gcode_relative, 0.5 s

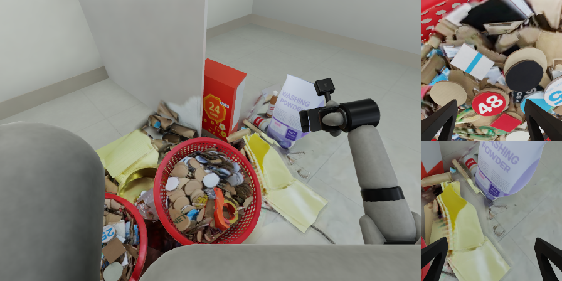R 591 -284 477, 75 -13 -65, 2 -98 22, 89. L 378 533 223, -9 -7 -99, -13 -99 8, 67. Base. Camera 65 60 914, 70 0 -72, 0 -100 0

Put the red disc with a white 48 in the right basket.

T1 G91 G1 X0.0 Y0.0 Z0.0 A0.0 B0.0 C0.0 S88.5
T2 G91 G1 X-38.2 Y26.2 Z-21.9 A4.4 B-4.9 C-20.7 S68.7
